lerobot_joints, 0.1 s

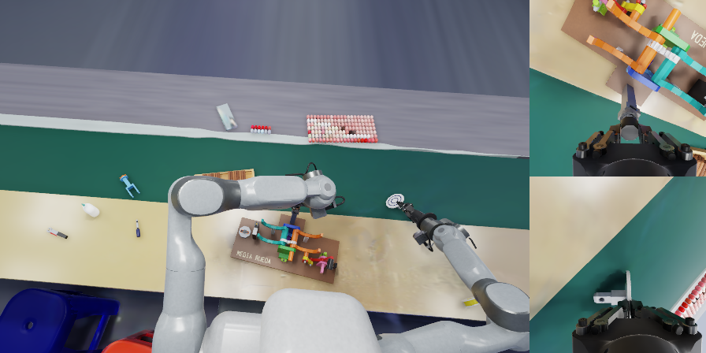R joints 41 18 -120 71 -29 15 12, 590 -523 44, 70 21 -69, 40 69 61, 5. L joints -55 -89 89 -86 -18 9 69, 475 -66 210, 19 8 -98, -39 92 0, 26. Camera 69 37 1256, 44 2 -90, 8 -100 1
{"right_j1.pos": 40.9, "right_j2.pos": 17.8, "right_j3.pos": -119.5, "right_j4.pos": 70.8, "right_j5.pos": -29.4, "right_j6.pos": 15.3, "right_j7.pos": 12.0, "right_grip.pos": 5, "left_j1.pos": -54.8, "left_j2.pos": -88.9, "left_j3.pos": 88.7, "left_j4.pos": -86.5, "left_j5.pos": -18.0, "left_j6.pos": 9.3, "left_j7.pos": 68.6, "left_grip.pos": 29}

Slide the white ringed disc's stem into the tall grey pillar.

{"right_j1.pos": 41.6, "right_j2.pos": 17.6, "right_j3.pos": -119.5, "right_j4.pos": 71.2, "right_j5.pos": -30.5, "right_j6.pos": 16.2, "right_j7.pos": 12.8, "right_grip.pos": 0, "left_j1.pos": -54.8, "left_j2.pos": -88.9, "left_j3.pos": 88.7, "left_j4.pos": -86.5, "left_j5.pos": -18.0, "left_j6.pos": 9.3, "left_j7.pos": 68.6, "left_grip.pos": 0}
